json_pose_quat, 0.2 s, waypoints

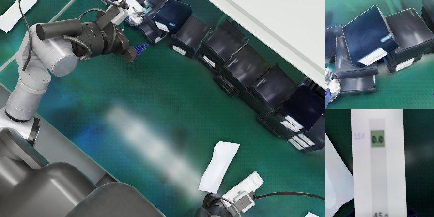R 230 -209 71, 37 -9 -92, -24 -97 0, 42. L 438 328 226, 80 -19 -57, -24 -97 -1, 103. Camera 191 6 1026, 15 13 -98, 66 -75 0
{"right": {"position": [0.230, -0.209, 0.071], "rotation": [0.022, 0.973, -0.119, 0.195], "gripper": 0.042}, "left": {"position": [0.438, 0.328, 0.226], "rotation": [0.051, 0.880, -0.112, 0.459], "gripper": 0.103}}

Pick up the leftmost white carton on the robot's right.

{"right": {"gripper": 0.028}}
